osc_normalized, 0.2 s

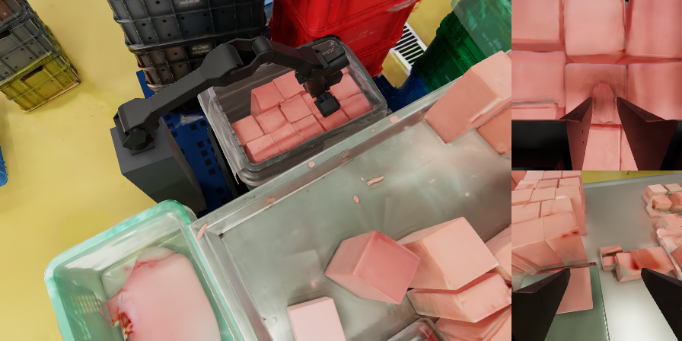R 357 -443 270, 77 0 -64, -1 -100 -2, 86. L 572 468 -204, 32 3 -95, 11 -99 1, 25. Camera 162 -15 759, 11 31 -94, 93 -36 -1

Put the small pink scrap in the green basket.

[0.000, 0.000, 0.000, 0.000, 0.000, 0.000, -1.00, -0.055, -0.148, 0.209, -0.018, 0.039, -0.026, 1.00]
